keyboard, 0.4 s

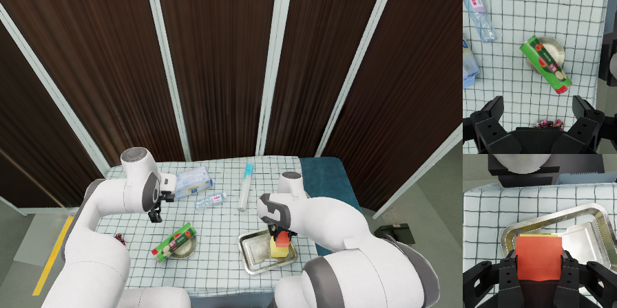R 212 1001 383, 0 94 -34, -100 0 1, 43. L -272 824 428, -1 100 1, 5 1 -100, 85. Camera 1139, 0 76 65, 100 0 0

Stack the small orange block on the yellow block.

R> f23 x1 L> a11 f21 s6 k2 q6 l3
